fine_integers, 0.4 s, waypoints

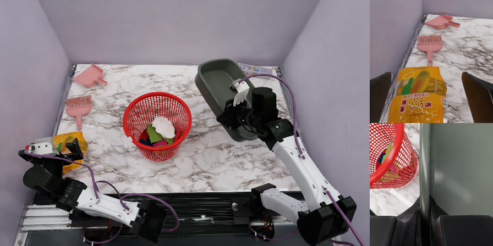R 275 -152 246, 63 59 -51, 57 -79 -20, 8. L 194 420 202, 98 19 -2, 19 -98 0, 104. Camera -174 22 958, 51 -5 -86, -3 -100 4
27547,-15224,24553,-23026,-6009,-12010,814,19413,41986,20169,-21443,-1958,-20997,10400

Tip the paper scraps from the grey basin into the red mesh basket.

29578,-17699,20204,-24067,-6766,-12780,0,19413,41985,20172,-21442,-1957,-20997,10400
